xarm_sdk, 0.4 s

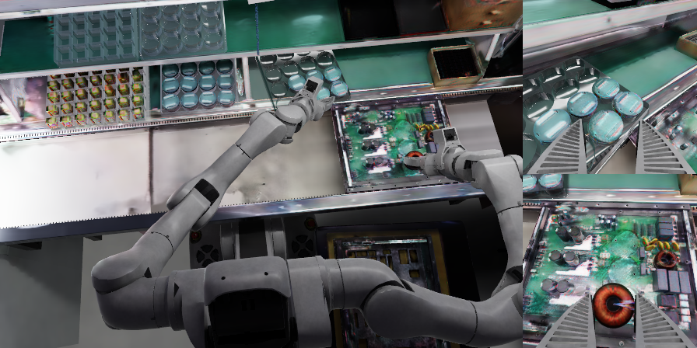R 372 -538 76, 42 7 -90, 8 -100 -4, 57. L 627 -271 77, 60 -45 -66, -57 -82 3, 75. Camera -28 -30 1252, 32 -2 -95, -10 -100 -2
right.set_servo_cartesian([371.5, -537.8, 76.2, -177.4, -25.3, 3.5])
right.set_gripper_position(407)
left.set_servo_cartesian([627.5, -271.4, 77.3, 177.0, -48.5, -32.7])
left.set_gripper_position(535)

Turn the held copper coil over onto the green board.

right.set_servo_cartesian([370.7, -544.4, 69.3, -179.8, -25.0, 5.1])
right.set_gripper_position(360)
left.set_servo_cartesian([635.9, -268.0, 72.5, 179.9, -47.9, -34.1])
left.set_gripper_position(545)
